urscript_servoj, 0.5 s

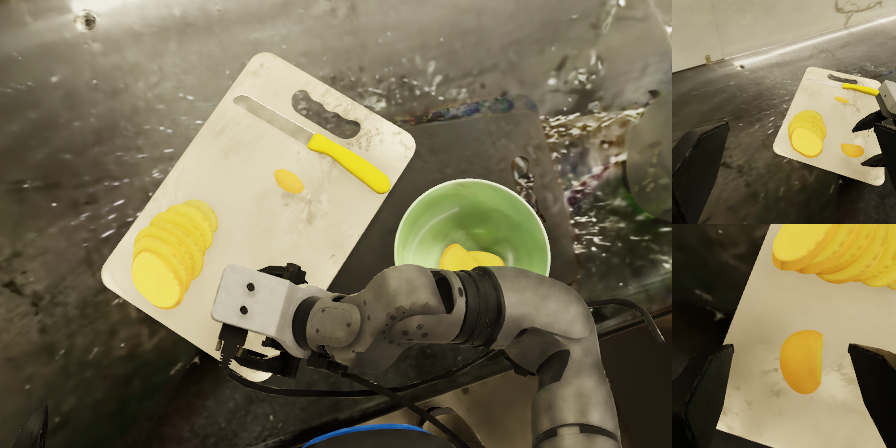R joints -70 -21 45 -18 93 67 -38, 229 98 39, 27 65 -71, 92 -38 0, 64. L joints 46 65 117 -22 -89 74 -41, 163 271 235, 87 -39 -30, -39 -92 5, 82. Camera 102 24 842, 25 -3 -97, -13 -99 0
servoj([-1.2261, -0.3705, 0.7893, -0.3141, 1.6314, 1.1659, -0.6718]) # right
rq_move(55) # right
servoj([0.8006, 1.1332, 2.0437, -0.3923, -1.5612, 1.2883, -0.7167]) # left
rq_move(0) # left

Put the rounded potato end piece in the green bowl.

servoj([-1.1316, -0.3506, 0.8536, -0.3147, 1.5191, 1.0975, -0.6726]) # right
rq_move(53) # right
